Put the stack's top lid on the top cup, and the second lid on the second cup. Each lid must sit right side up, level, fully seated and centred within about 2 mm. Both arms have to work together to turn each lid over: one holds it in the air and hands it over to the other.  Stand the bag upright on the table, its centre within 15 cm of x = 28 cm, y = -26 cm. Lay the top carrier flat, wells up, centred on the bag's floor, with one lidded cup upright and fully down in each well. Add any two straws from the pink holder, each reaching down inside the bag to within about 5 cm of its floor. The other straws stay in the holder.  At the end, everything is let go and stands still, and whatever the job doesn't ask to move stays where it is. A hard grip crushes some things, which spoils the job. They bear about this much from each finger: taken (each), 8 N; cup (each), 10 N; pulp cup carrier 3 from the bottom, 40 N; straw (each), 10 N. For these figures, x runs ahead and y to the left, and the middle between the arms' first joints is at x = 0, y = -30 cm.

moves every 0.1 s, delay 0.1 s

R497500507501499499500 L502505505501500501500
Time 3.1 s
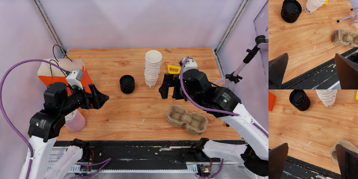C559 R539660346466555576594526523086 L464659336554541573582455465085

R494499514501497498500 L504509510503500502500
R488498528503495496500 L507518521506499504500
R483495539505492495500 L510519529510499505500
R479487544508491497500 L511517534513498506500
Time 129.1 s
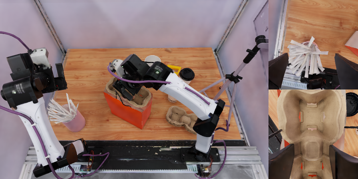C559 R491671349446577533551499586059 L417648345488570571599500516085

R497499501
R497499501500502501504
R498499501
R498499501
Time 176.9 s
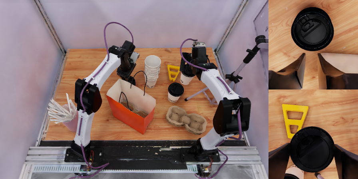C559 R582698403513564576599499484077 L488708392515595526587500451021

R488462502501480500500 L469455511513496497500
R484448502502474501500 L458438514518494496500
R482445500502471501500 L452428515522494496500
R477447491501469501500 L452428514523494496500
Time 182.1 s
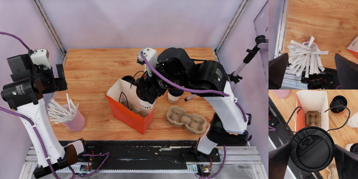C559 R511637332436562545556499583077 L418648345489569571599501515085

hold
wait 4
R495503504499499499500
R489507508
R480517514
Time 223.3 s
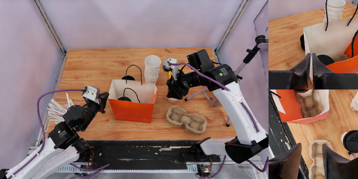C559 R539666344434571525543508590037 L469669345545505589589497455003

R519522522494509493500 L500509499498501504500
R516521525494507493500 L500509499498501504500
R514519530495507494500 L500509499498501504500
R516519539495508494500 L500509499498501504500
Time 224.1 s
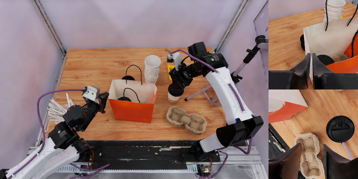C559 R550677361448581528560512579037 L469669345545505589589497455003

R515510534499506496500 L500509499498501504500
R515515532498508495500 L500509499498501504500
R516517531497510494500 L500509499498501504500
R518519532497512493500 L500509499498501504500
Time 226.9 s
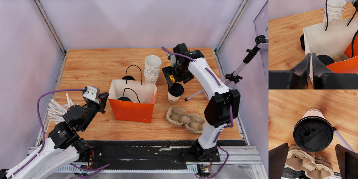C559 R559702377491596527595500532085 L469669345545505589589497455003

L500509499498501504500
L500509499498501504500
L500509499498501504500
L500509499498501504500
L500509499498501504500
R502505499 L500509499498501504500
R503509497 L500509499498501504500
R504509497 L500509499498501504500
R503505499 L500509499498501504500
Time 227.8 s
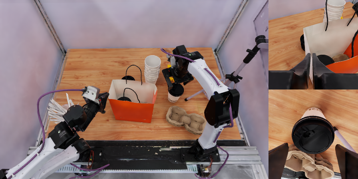C559 R559707375492597524595500532085 L469669345545505589589497455003

R502501502503499501500 L500509499498501504500
R502501503503499501500 L500509499498501504500
R502499502503499501500 L500509499498501504500
R502499502503499501500 L500509499498501504500
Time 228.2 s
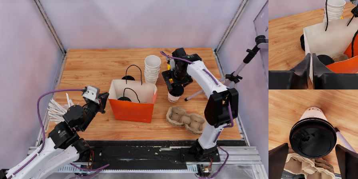C559 R559709375492597524595500532085 L469669345545505589589497455003

R502500502503499501500 L500509499498501504500
R502498502503499501500 L500509499498501504500
R502497501503499501500 L500509499498501504500
R501497501 L500509499498501504500
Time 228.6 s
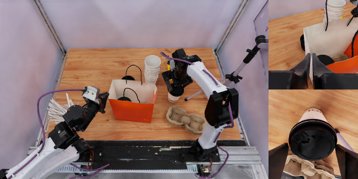C559 R559710376492597525595500532085 L469669345545505589589497455003

R502497502 L500509499498501504500
R502497502 L500509499498501504500
R502497501 L500509499498501504500
R501497501 L500509499498501504500
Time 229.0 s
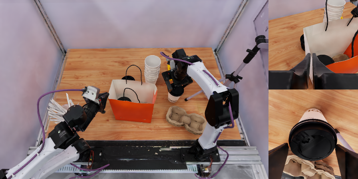C559 R559710376492596525595500532085 L469669345545505589589497455003

R500497501 L500509499498501504500
R500498501 L500509499498501504500
R500498501 L500509499498501504500
R500498500 L500509499498501504500
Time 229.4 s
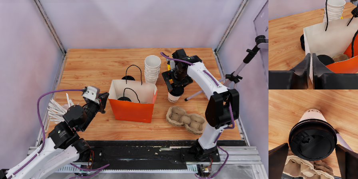C559 R559710376492596526594499533085 L469669345545505589589497455003

R500498500 L500509499498501504500
L500509499498501504500
L500509499498501504500
L500509499498501504500
L500509499498501504500
L500509499498501504500
R500499500500501501490 L500509499498501504500
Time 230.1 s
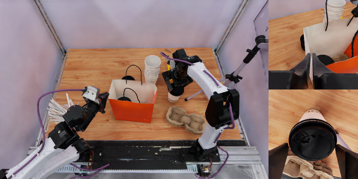C559 R560710376491596527594499534085 L469669345545505589589497455003

R500499499500501501490 L500509499498501504500
R500499499500501501492 L500509499498501504500
L500509499498501504500
L500509499498501504500
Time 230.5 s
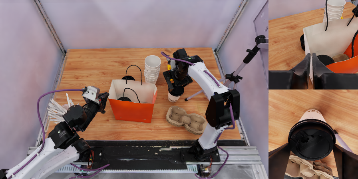C559 R560709376491596527594499533077 L469669345545505589589497455003

L500509499498501504500
R499495499 L500509499498501504500
R499490499 L500509499498501504500
R500478499 L500509499498501504500
R500466499 L500509499498501504500
R500463500 L500509499498501504500
R500469498 L500509499498501504500
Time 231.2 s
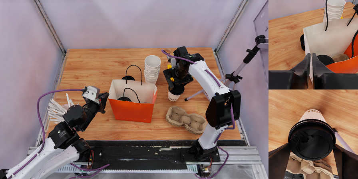C559 R559704377490595529594500533077 L469669345545505589589497455003

R501485494496500499500 L500509499498501504500
R502493493496500498500 L500509499498501504500
R501498495496500499500 L500509499498501504500
R501499497497500499500 L500509499498501504500
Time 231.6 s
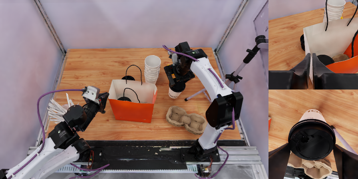C559 R560698376490595529594500533077 L469669345545505589589497455003

L500509499498501504500
L500509499498501504500
L500509499498501504500
L500509499498501504500
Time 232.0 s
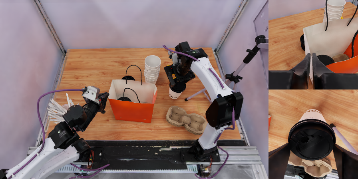C559 R560697376490595528594500533077 L469669345545505589589497455003

R500504501 L500509499498501504500
R500505501 L500509499498501504500
R500503501 L500509499498501504500
L500509499498501504500
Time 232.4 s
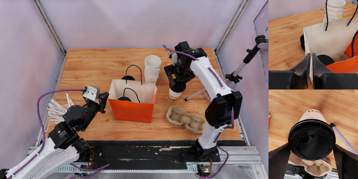C559 R560698376491596526594500533077 L469669345545505589589497455003

L500509499498501504500
L500509499498501504500
R499493499501498501500 L500509499498501504500
R499486497502496503500 L500509499498501504500
R497470491504490506500 L500509499498501504500
R496456484506484509500 L500509499498501504500
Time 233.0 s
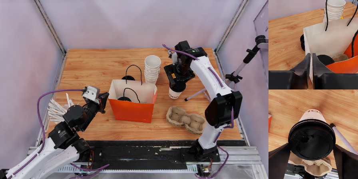C559 R559696376489596527594501535077 L469669345545505589589497455003

R496443477509479511500 L500509499498501504500
R495434470511477512500 L500509499498501504500
R494434466513476513500 L500509499498501504500
R493438465513475513500 L500509499498501504500
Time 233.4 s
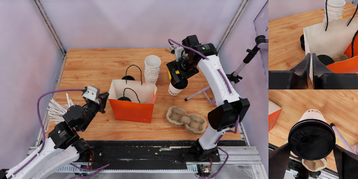C559 R559679371474591533586506551077 L469669345545505589589497455003

R492445467514476513500 L500509499498501504500
R491447470515477513500 L500509499498501504500
R490448473517478513500 L500509499498501504500
R489446476519479513500 L500509499498501504500
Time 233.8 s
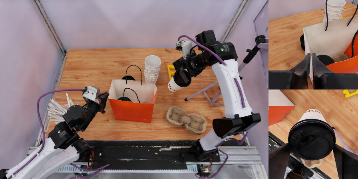C559 R558663364457582539574506567077 L469669345545505589589497455003

R488446478520480513500 L500509499498501504500
R487447479521480513500 L500509499498501504500
R484450478521480513500 L500509499498501504500
R482452477521479512500 L500509499498501504500
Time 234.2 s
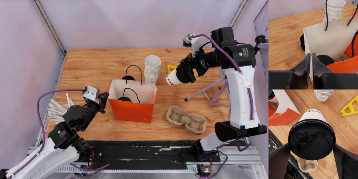C559 R557648359443568546563500578077 L469669345545505589589497455003

R474456476519476511500 L500509499498501504500
R468460476518474511500 L500509499498501504500
R459477478510473509500 L500509499498501504500
R453492481503472506500 L500509499498501504500
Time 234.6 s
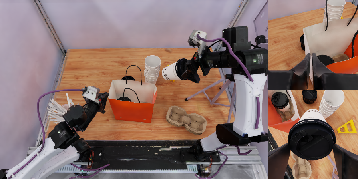C559 R551637354429555544548491587077 L469669345545505589589497455003

R458499484500476504500 L500509499498501504500
R464504489497481502500 L500509499498501504500
R471508491496485501500 L500509499498501504500
R472506489497486501500 L500509499498501504500
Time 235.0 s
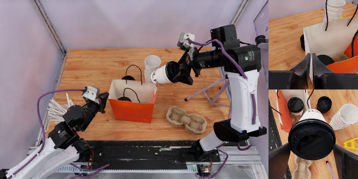C559 R541638351422555530531493595077 L469669345545505589589497455003

R476505490497488502500 L500509499498501504500
R479504491498490502500 L500509499498501504500
R483502493498491502500 L500509499498501504500
R484503493498492502500 L500509499498501504500
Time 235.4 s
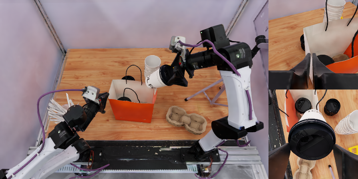C559 R535640349420556521523495597077 L469669345545505589589497455003

R485503494498492502500 L500509499498501504500
R485503493498492502500 L500509499498501504500
R484503493498492502500 L500509499498501504500
R485503494498492502500 L500509499498501504500
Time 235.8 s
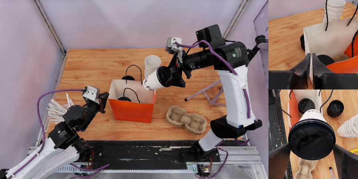C559 R533641348420557517519497598077 L469669345545505589589497455003

R488502495498494502500 L500509499498501504500
R491500495499495502500 L500509499498501504500
R492499494500495502500 L500509499498501504500
R493498494500495503500 L500509499498501504500
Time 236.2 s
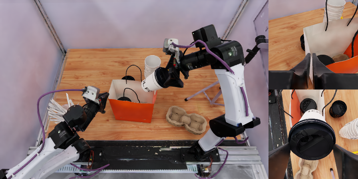C559 R532642348420558515517498598077 L469669345545505589589497455003

R493498495500496503500 L500509499498501504500
R494498496500496502500 L500509499498501504500
R496499497500497502500 L500509499498501504500
R497499498 L500509499498501504500
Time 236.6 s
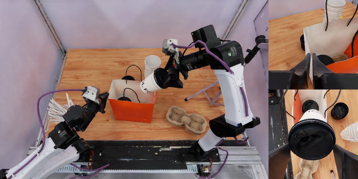C559 R530641347418556512514498599077 L469669345545505589589497455003

L500509499498501504500
L500509499498501504500
L500509499498501504500
R500501502 L500509499498501504500
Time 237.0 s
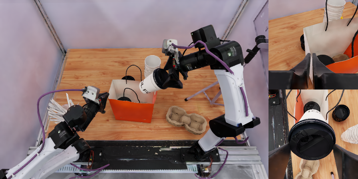C559 R530641346418556511513499599077 L469669345545505589589497455003

L500509499498501504500
L500509499498501504500
L500509499498501504500
R494503504501502497500 L500509499498501504500
R489507507500503495500 L500509499498501504500
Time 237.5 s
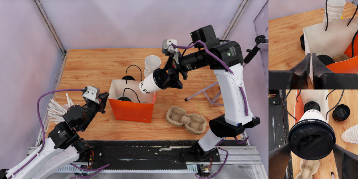C559 R530641346418556511513499599077 L469669345545505589589497455003

R478512508500503492500 L500509499498501504500
R473518511499504489500 L500509499498501504500
R470522514498504488500 L500509499498501504500
R471521514499505488500 L500509499498501504500
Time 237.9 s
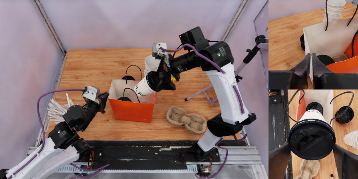C559 R522645345421560507508499600077 L469669345545505589589497455003

R475521514499506489500 L500509499498501504500
R477522512499506489500 L500509499498501504500
R481523511498505490500 L500509499498501504500
R483525511497505490500 L500509499498501504500
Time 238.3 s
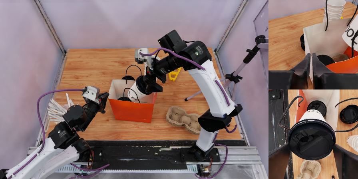C559 R512653346428569503506503600077 L469669345545505589589497455003

R488526511497504490500 L500509499498501504500
R492526510496504491500 L500509499498501504500
R497526510497504492500 L500509499498501504500
R502528510498504492500 L500509499498501504500
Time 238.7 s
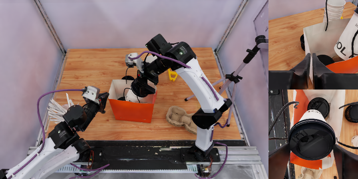C559 R507661348433575499506507600077 L469669345545505589589497455003

R506531509499504491500 L500509499498501504500
R509528508501503491500 L500509499498501504500
R511523508505503491500 L500509499498501504500
R513518507508503491500 L500509499498501504500
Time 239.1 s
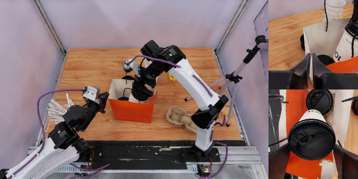C559 R508673349441580494508514599077 L469669345545505589589497455003

R514517505511503489500 L500509499498501504500
R514517505512502487500 L500509499498501504500
R512519505512502484500 L500509499498501504500
R512524504511502481500 L500509499498501504500
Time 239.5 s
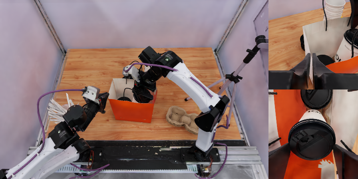C559 R510681348450587498509508599077 L469669345545505589589497455003

R510517506509503484500 L500509499498501504500
R509517507507503486500 L500509499498501504500
R508516508505504488500 L500509499498501504500
R507519507504504488500 L500509499498501504500
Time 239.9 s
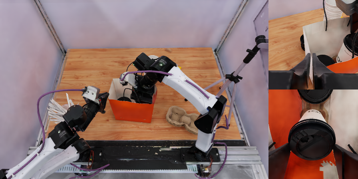C559 R511685348459591503508500600077 L469669345545505589589497455003

R505520505502503488500 L500509499498501504500
R504519504501503489500 L500509499498501504500
R504520506501503490500 L500509499498501504500
R504520505500503491500 L499509499498501504500
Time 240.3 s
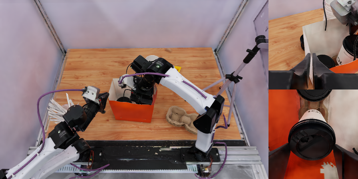C559 R510689348465594503507500600077 L469669345545505589589497455003

R505516503501503492500 L500509499498501504500
R504513503501503493500 L500509499498501504500
R504511503501503493500 L499509499498501504500
R504508503501503494500 L500509499498501504500
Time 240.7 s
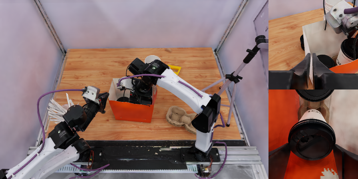C559 R510692347468595502507500600077 L469669345545505589589497455003

R505507504501504495500 L500509499498501504500
R505505503501504495500 L500509499498501504500
R505505503501503495500 L500509499498501504500
R506505503501503495500 L500509499498501504500
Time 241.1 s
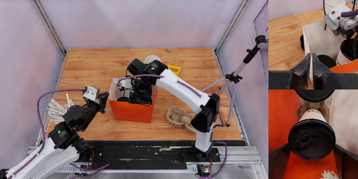C559 R510692348468595503508500600077 L469669345545505589589497455003

R505504503501503495500 L500509499498501504500
R505503502501502496500 L500509499498501504500
R504501500 L500509499498501504500
R503499499 L500509499498501504500
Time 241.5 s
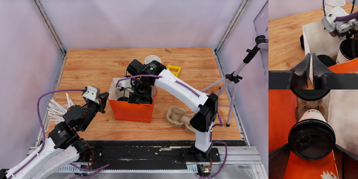C559 R511694348471596504510499600077 L469669345545505589589497455003

R503499498 L500509499498501504500
R502499498 L500509499498501504500
R502499499 L500509499498501504500
R501499499 L500509499498501504500
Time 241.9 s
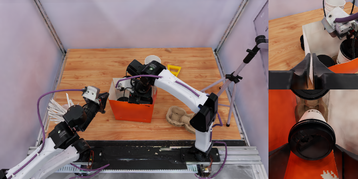C559 R511694348472596504510498599077 L469669345545505589589497455003

L500509499498501504500
L500509499498501504500
L500509499498501504500
L500509499498501504500
R499504500 L500509499498501504500
R499509500 L500509499498501504500
R498518501 L500509499498501504500
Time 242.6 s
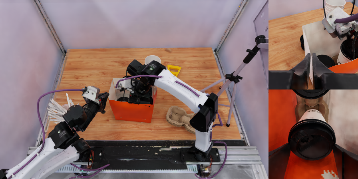C559 R512695348473596504510499600077 L469669345545505589589497455003

R497523501 L500509499498501504500
R498518501 L499509499498501504500
R501518501 L499509499498500504500
R501522501 L499509499498500504500
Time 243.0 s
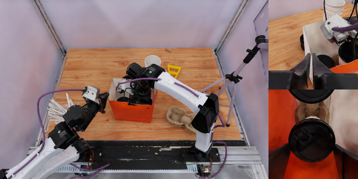C559 R510698348470595505509498600077 L469669345545505589589497455003

R502524501 L499509499498500504500
R505527501498501496500 L498509500498500504500
R508529501497501495500 L498509500498500504500
R511531500497501493500 L499509500498500504500
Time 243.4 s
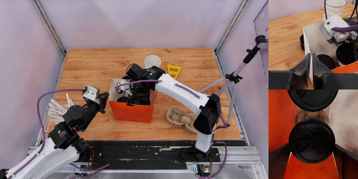C559 R506699348464593506509496600077 L469669345545505589589497455003

R515528500497501492500 L499509499498500504500
R519530500497502489500 L499509499498500504500
R522531500496502488500 L499509499498500504500
R522531500496502488500 L498509500498500504500
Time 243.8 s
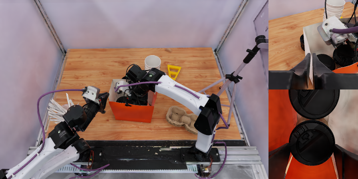C559 R504700348460592507508496600077 L469669345545505589589497455003

R522531500496502487500 L498509500498500504500
R523530500496502487500 L498509500498500504500
R523530500496502487500 L499509499498500504500
R523530500496502487500 L499509499498500504500
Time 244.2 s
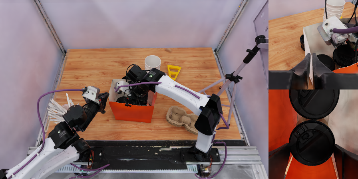C559 R504700348460591507508496600077 L469669345545505589589497455003

R523530500496502487500 L499509499498500504500
R523530500496502486500 L499509500498500504500
R523530500496502486500 L498509500498500504500
R523530500496502486500 L498509500498500504500
R523530500496502486500 L499508499498500504500
R523530500496502486500 L499509499498500504500
R523530500496502486500 L499509499498500504500
R523530500496502486500 L498509500498500504500
R500500500500500500500 L498509500498500504500
L499509500498500504500
L499509499498500504500
R504502501 L499509499498500504500
R510501499498502495500 L499509500498500504500
R516501497496503492500 L498509500498500504500
R520499496495504489500 L498509500498500504500
R521499496494504488500 L499509499498501504500
R520499496494504488500 L499509499498500504500
